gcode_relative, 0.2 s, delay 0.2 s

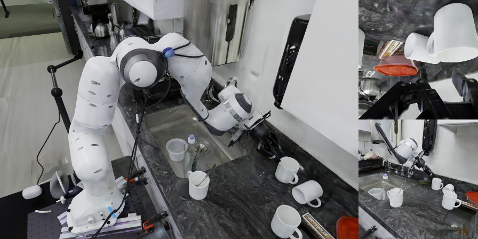R 664 -221 280, 36 -71 -61, 89 45 0, 36. Camera 17 -608 949, 36 71 -61, 89 -45 1

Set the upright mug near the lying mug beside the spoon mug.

G91 G1 X-0.4 Y-0.6 Z-0.4
